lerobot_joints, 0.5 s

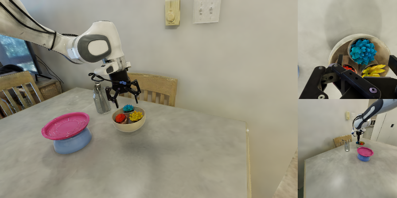R joints 20 54 -33 -77 24 125 127, 748 -70 103, 4 -13 -99, 59 -79 13, 85. Camera 288 -466 428, 76 46 -45, 49 -87 -7
{"j1.pos": 20.2, "j2.pos": 53.9, "j3.pos": -33.0, "j4.pos": -76.6, "j5.pos": 23.7, "j6.pos": 125.5, "j7.pos": 127.2, "grip.pos": 97}

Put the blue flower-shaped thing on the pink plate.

{"j1.pos": 18.7, "j2.pos": 57.2, "j3.pos": -31.0, "j4.pos": -76.8, "j5.pos": 24.4, "j6.pos": 129.8, "j7.pos": 125.9, "grip.pos": 97}
